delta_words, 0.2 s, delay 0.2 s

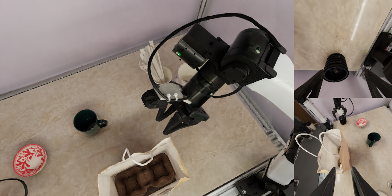R 43 432 140, -60 66 -45, -38 27 89, 38. L -395 636 -133, 6 99 -11, 62 -12 -78, 94. Camera 762, 0 90 44, 100 0 0

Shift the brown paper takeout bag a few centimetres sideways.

R right 21 up 13 near 40 tipaway 15 ccw 1 tipleft 4 open 1 L left 13 up 7 away 12 tipaway 5 cw 1 tipleft 3 open 1
